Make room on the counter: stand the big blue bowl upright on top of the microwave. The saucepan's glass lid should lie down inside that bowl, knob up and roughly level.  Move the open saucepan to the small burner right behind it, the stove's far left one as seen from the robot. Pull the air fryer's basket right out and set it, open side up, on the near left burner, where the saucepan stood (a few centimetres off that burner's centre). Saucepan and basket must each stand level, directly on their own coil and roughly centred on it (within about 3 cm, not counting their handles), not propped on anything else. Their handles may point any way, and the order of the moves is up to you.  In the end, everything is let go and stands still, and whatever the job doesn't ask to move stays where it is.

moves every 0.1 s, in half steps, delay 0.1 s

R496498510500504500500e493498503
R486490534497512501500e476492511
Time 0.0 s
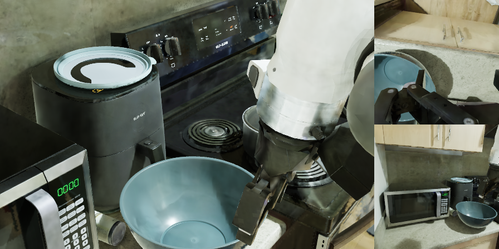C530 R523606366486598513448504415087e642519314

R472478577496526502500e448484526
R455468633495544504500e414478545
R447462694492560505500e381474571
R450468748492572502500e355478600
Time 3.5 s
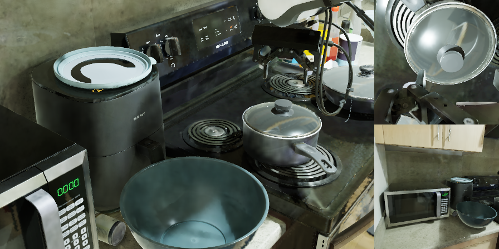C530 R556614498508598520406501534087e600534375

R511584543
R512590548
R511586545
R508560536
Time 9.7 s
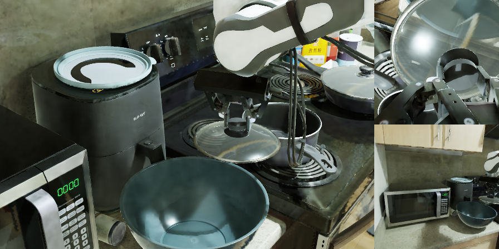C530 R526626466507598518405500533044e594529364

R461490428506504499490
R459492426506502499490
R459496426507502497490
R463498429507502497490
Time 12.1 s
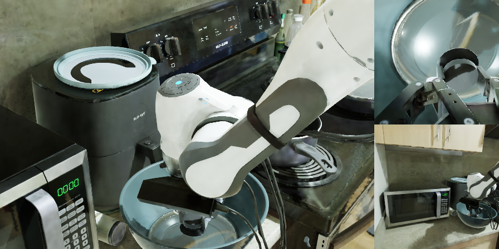C530 R503664433508598519406501534044e580536364

R500506504506500499540
R500504504506500499540
R500500504506500499540
R501496503504502498535
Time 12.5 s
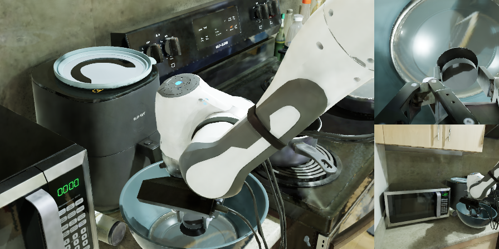C530 R502663433507598520406500533057e580536363

R511458498503502499525
R520420494501502498516
R542390482501502498506
R565374468
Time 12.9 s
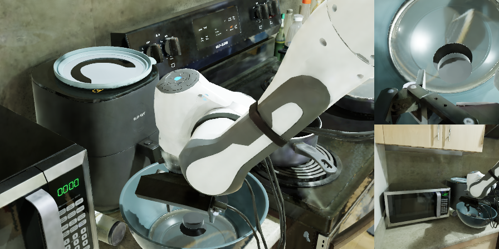C530 R502661434507598521406499534087e581535363

R594384449495502504500
R613400435492502509500
R623434429488504519500
R625462428487504525500
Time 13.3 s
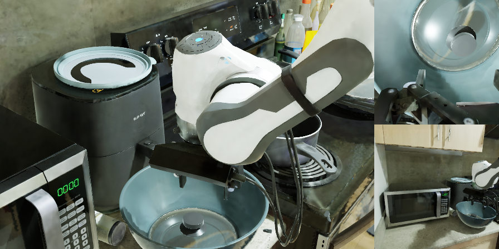C530 R508644431505597523407496535087e591526355

R601484439489504524500
R592498445489504524500
R576504451492504523500
R567506458492502523500
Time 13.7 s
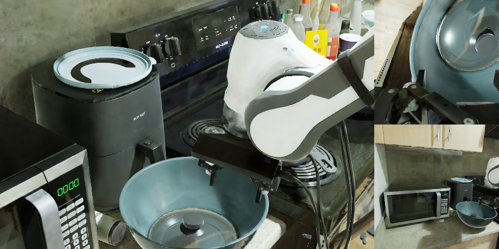C530 R523639424493598517409487539087e606519344

R551502469495502516500
R544500471496502514500
R537498476496500514500
R536498478497500512500
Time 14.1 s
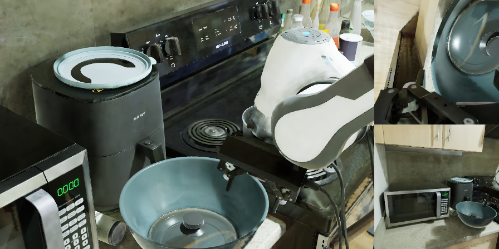C530 R529640420485598515411480542087e611517340

R535500479497500512500
R532498480496500510500
R529498481496500510500
R526498481496500510500
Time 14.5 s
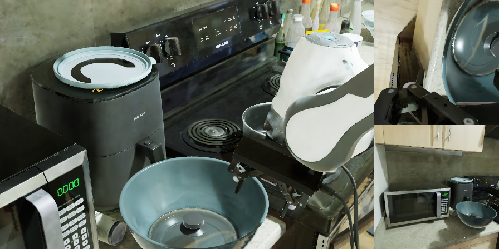C530 R532641418480597514413476543087e614517338

R524498482498500511500
R517498485498500506500
R511496486
R506496487
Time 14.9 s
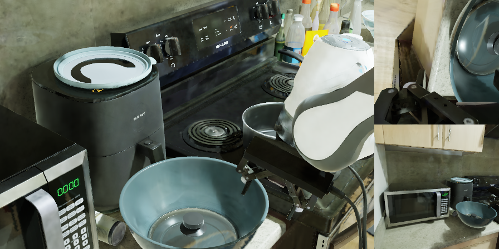C530 R535641417477597513414474544087e616516336

R505496489
R505498489
R505498492
R505496492
R503496495
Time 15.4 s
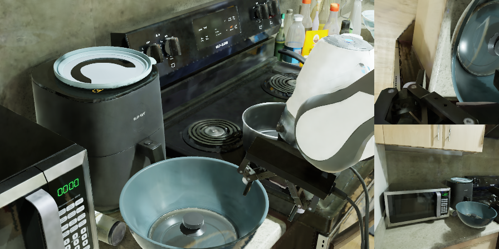C530 R536641416477596513414474544087e617516335

R502498497
hold
hold
hold
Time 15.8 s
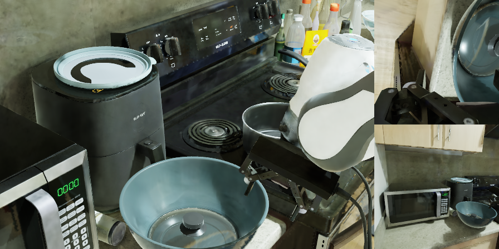C530 R536640416476596512414473544087e618516335

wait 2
R492528505
R486554507
R479578510500500500479
R474594514498500499479
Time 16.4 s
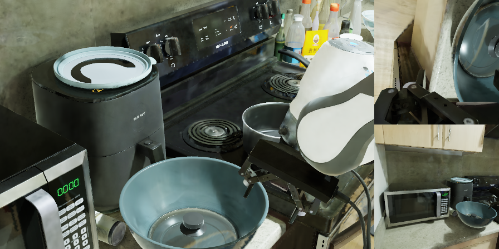C530 R536643415475596513415472544085e616516336

R479580515499498497482
R483558515499498497492
R483532515
R483514515
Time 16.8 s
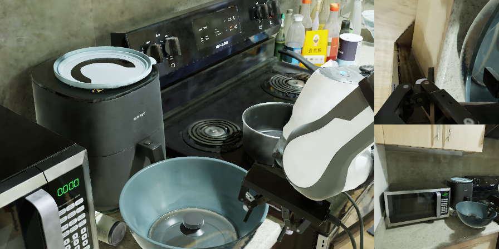C530 R535653416476596512414473543065e609518342

R484506514500500500460
R485504512500500500460
R486506510500500500460
R487508509500500500460
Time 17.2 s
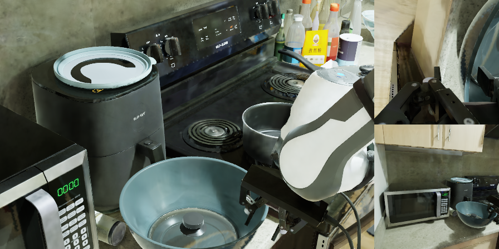C530 R534654416476596512414473543046e608518343

R488508507500500500460
R491508506500500500469
R495506504500500500479
R497502501500500500490
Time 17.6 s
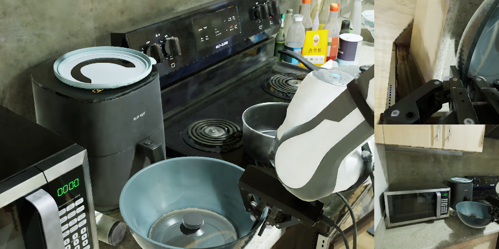C530 R533655417476596512414473543008e606519344

R497488501500500500494
R497478501500500500494
R507456497500500500494
R516432494
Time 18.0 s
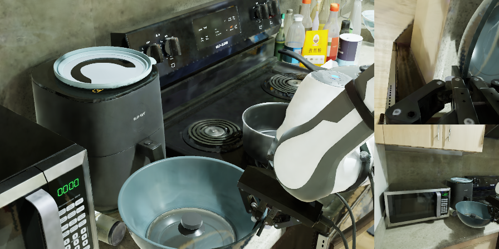C530 R533655417476596512414473543006e606519345

R524410492
R531390492
R527398498504504505494
R524416499505504503494
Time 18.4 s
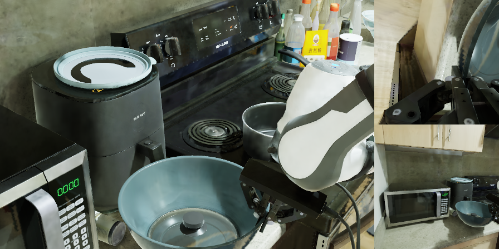C530 R534650416477597510413475542006e610518342

R522440500505504503494
R521458497503504502494
R518464497
R516464501504504500494
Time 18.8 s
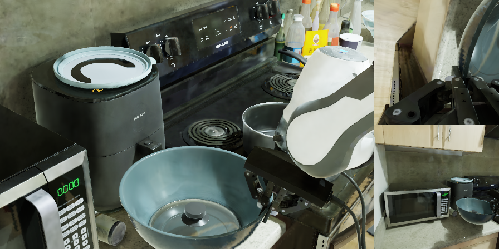C530 R535646416476597510413474542006e613517339

R512462503505504503494
R508464503505502503494
R503472502
R500482500
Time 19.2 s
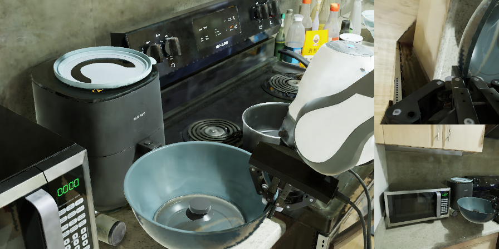C530 R537643416476596512414474544006e616516336

R497494501
R497504501
R496508502
R496508502
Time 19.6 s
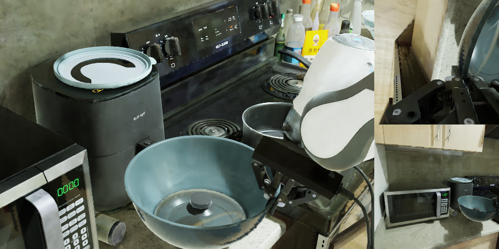C530 R537640416475596512414472543006e618516334

R495506504
R494506506
R494504506
R494504506
R494500506
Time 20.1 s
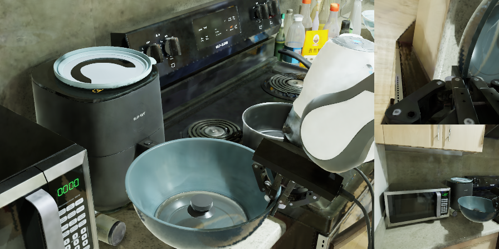C530 R538641415476596512414473543006e618516334

R493498507
R494498506
R495498504
hold
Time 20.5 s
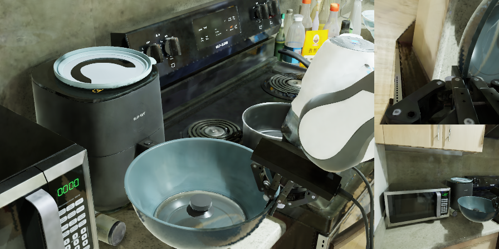C530 R537641416476596512414473543006e618516335

hold
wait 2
R497460482
R498420466
R497380448
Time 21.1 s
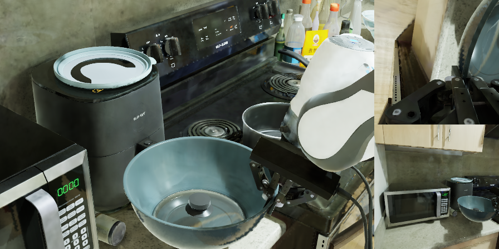C530 R536640416476596513414473543006e619516334

R503352436
R512342429499500502494
R517342428
R519350429498500499494
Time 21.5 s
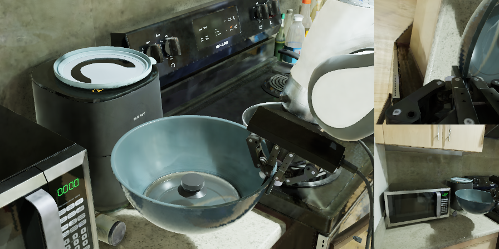C530 R533622409475596512414472542006e628516324

R517354433
R502360435499500497494
R488364438
R462374440499498497494
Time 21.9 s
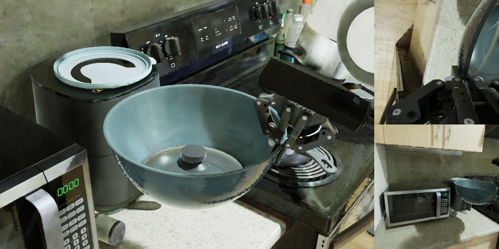C530 R534603401474596512413472541006e638519313

R442382442
R426408453
R417430463495498497494
R415450474493498496494
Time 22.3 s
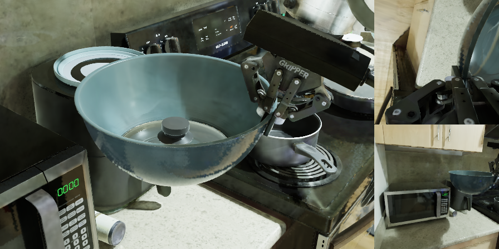C530 R525583391473595514413470538006e639520310

R408468484493498496494
R402478490493500496494
R399482490493500496494
R397486494493500496494
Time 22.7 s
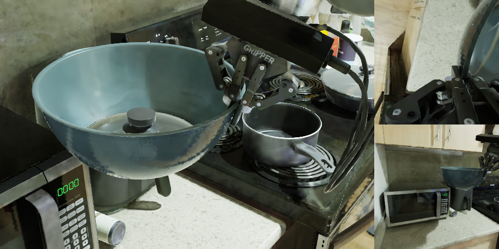C530 R515578388473595513412470537006e634518314

R394488494495498497494
R396490495496498495494
R396490495496500495494
R393490496496500495494
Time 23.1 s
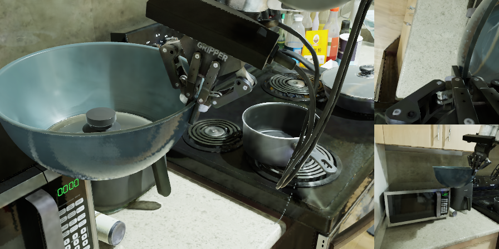C530 R500577386473596512411471536006e624516321

R395490497495500497494
R395490497495500497494
R395490497495500497494
R395492497496500495494
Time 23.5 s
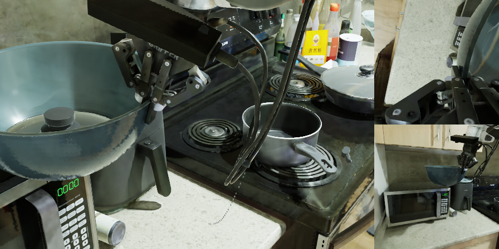C530 R484576384473596512411470535006e613516329

R393494500496500495494
R391498504496498495494
R391500507495498497494
R392508516495500497494
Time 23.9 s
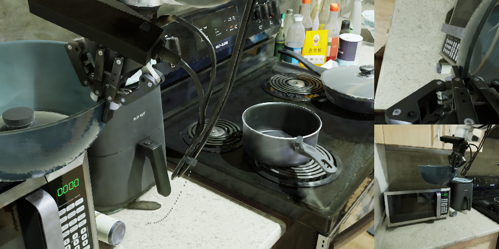C530 R470575383473596512410471533006e602519337

R393514522
R396518526496500495494
R395524530
R395528535
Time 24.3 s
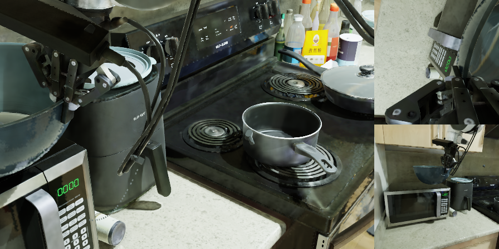C530 R456576386473596511410471533006e589525345

R397530539497500498494
R413534532
R432538525
R457534515
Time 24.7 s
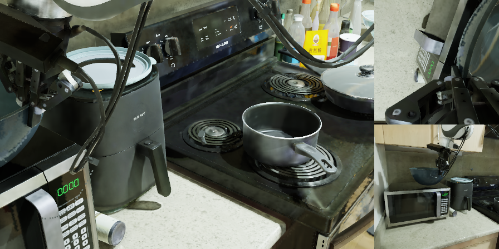C530 R443581390473596510410471532006e577533351

R476528508
R489518502
R496510500
R498506499
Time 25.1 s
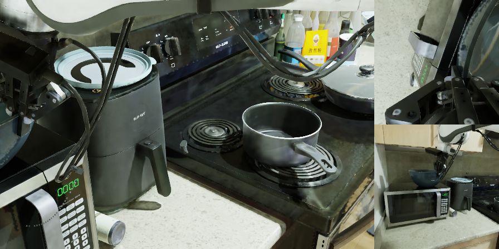C530 R439585392473596509410472532006e572538353

R498506499
R500506500499502497540
R500506500499502497540
R503504499500502496540
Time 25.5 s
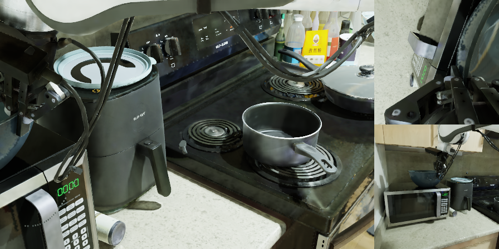C530 R439584392472596509410470532012e572538353

R509516496498500492540
R519502493499500490540
R527478491498500489540
R540462493496500491540
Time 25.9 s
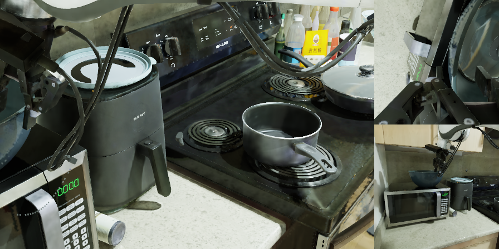C530 R438579392471595510411469532051e572538353

R550456492496500491531
R570472495496500491521
R588490497496498491512
R598512499495498490500
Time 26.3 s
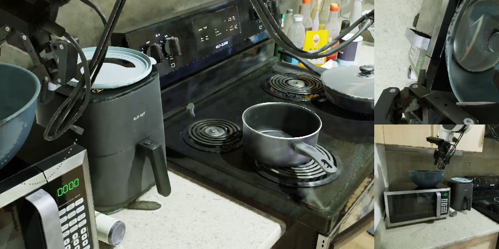C530 R441570392470595512411468533085e574536352

R601530498493496488500
R592538497495496490500
R570542495495496492500
R562544492495496492500
